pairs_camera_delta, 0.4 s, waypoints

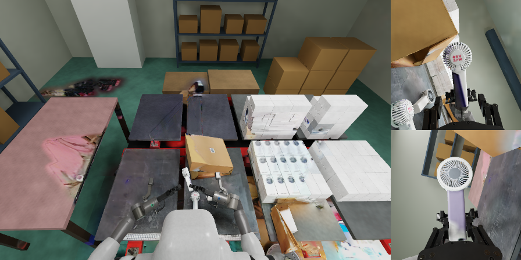R -25 332 1046, -94 -31 12, -3 44 90, 28. L -94 337 1043, 86 -45 25, 4 -43 -90, 62. Camera 1162, 2 -69 -72

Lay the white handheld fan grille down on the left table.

R: position x=-1 y=+0 z=-3 rotation rx=+0.2 ry=-0.1 rz=-0.1 grip=-28 | L: position x=+50 y=-26 z=+14 rotation rx=+0.0 ry=-0.1 rz=+0.0 grip=-1
